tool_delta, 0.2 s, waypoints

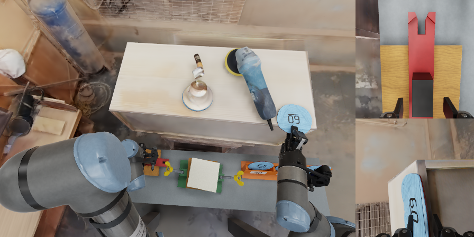R 389 656 191, 37 34 87, -10 94 -33, 28. L -217 1015 146, 0 100 0, -6 0 -100, 55. Camera 1770, -3 94 35, 100 3 0

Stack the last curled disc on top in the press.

R499499502500500500497 L500500500500500500501
